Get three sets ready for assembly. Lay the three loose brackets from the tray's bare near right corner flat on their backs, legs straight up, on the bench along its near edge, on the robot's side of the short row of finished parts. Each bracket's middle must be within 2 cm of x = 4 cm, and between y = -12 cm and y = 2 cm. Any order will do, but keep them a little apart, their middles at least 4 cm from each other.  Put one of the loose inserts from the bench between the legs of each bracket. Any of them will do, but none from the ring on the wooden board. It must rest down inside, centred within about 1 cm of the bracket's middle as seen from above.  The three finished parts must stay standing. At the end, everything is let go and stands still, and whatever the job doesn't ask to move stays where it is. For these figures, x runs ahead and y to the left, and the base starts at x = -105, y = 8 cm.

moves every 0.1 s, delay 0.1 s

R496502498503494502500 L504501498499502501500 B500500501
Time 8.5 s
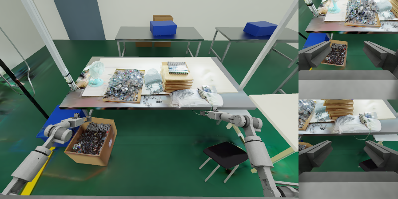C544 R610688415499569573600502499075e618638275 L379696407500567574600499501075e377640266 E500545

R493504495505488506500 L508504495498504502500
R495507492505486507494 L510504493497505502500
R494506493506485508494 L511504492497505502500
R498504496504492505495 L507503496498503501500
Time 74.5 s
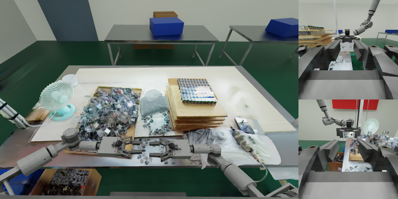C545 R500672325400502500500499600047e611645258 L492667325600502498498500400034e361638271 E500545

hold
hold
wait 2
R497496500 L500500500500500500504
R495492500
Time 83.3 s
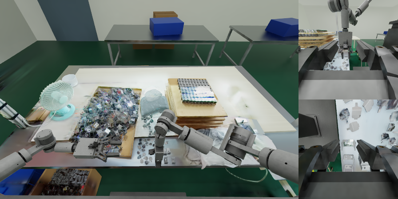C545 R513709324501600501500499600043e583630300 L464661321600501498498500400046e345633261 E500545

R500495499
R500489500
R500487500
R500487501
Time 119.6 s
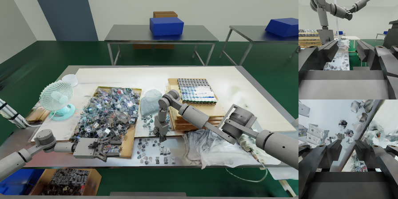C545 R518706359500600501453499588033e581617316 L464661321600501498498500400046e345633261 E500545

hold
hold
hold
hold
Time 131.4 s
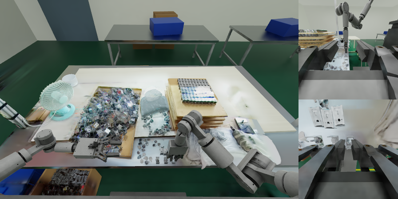C545 R537705324501600500600499500015e594640282 L464661321600501498498500400046e345633260 E500545

R498488500
R496489498501500500507
R495490497501500500507
R493490496500500500510
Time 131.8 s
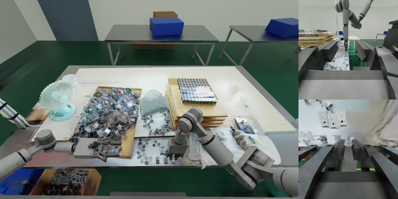C545 R536700324501600501600499500020e593639284 L464661321600501498498500400046e345633260 E500545

R493490496500500500507
R493491496500500500510
R493491496500500500507
R493490496500500500509e497497507
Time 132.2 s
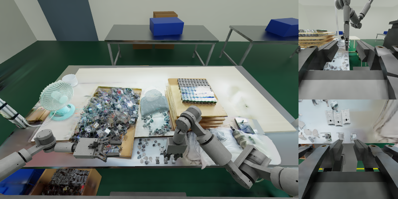C545 R533696322501600501600499500030e590639285 L464661321600501498498500400046e345633260 E500545

R492490497500500500506e497497508
R493491497500499500509
R493491496500499500507
R493490496500500501509
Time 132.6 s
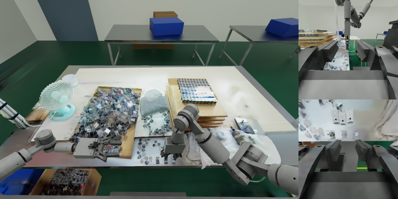C545 R530692320501600500600499500039e588637287 L464661321600501498498500400046e345633260 E500545

R493490497500500501506
R493491496500500500509
R493491496500500500507
R495495498500500500505e499497508
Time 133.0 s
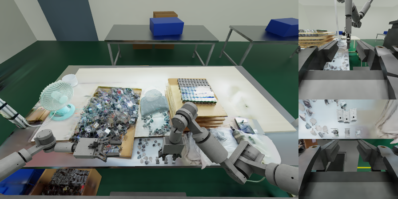C545 R528688319500600500600500500046e585636288 L464661321600501498498500400046e345633260 E500545

R498499500e502498508
hold
hold
hold
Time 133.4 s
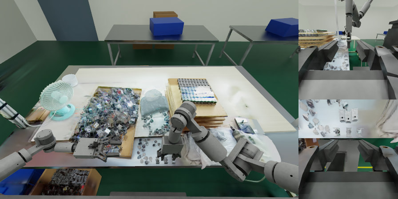C545 R527687318500600501600500500049e585636289 L464661321600501498498500400046e345633261 E500545

hold
hold
hold
hold
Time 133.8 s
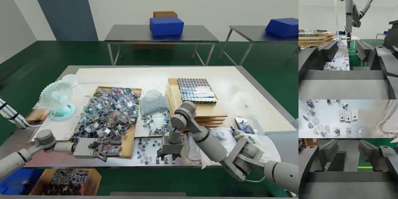C545 R527687318500600501600500500049e585636289 L464661321600501498498500400046e345633260 E500545

hold
hold
hold
hold
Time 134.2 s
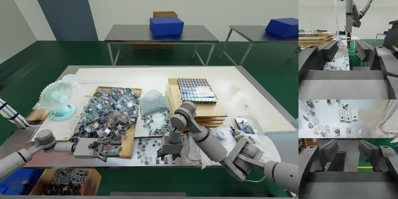C545 R527687318500600501600500500049e585636289 L464661321600501498498500400046e345633260 E500545

hold
hold
hold
hold
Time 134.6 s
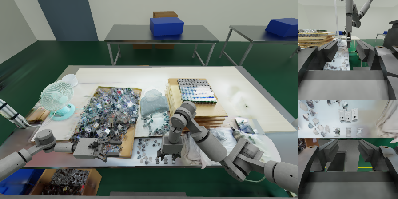C545 R527687318500600501600500500049e585636289 L464661321600501498498500400046e345633260 E500545

done
